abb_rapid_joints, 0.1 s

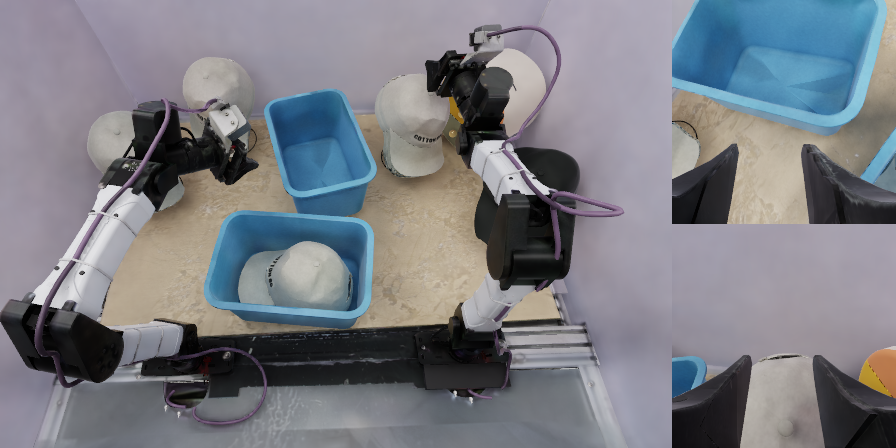R joints -2 95 72 32 -14 10, 537 -275 357, 97 21 15, 22 -97 -13, 46. L joints -13 72 71 -27 35 32, 342 141 301, 57 -72 -40, -82 -52 -23, 46. Camera -171 -28 893, 50 -1 -87, -4 -100 -1
T_ROB_R: MoveAbsJ [-2.0,94.8,72.3,32.3,-14.2,9.9], vmax, fine, tool0;
T_ROB_R: g_MoveTo 45.7;
T_ROB_L: MoveAbsJ [-12.6,71.8,70.6,-27.1,35.1,31.9], vmax, fine, tool0;
T_ROB_L: g_MoveTo 45.7;

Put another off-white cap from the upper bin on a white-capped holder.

T_ROB_L: MoveAbsJ [-16.6,69.9,67.9,-34.3,38.0,34.7], vmax, fine, tool0;
T_ROB_L: g_MoveTo 46.1;
